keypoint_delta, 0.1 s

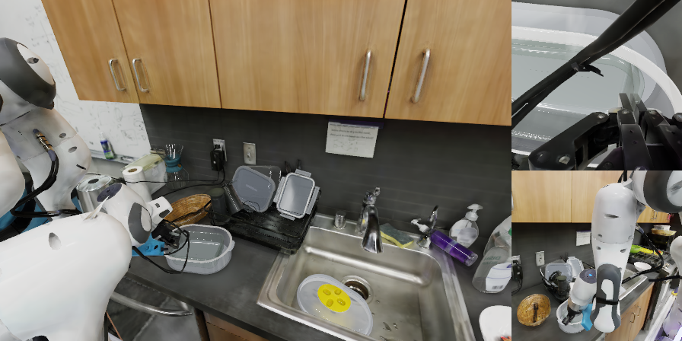R -327 643 663, 22 91 35, -97 16 18, 7. Camera 820, -2 47 88, 100 5 0

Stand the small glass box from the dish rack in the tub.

R500502499519497497481503504
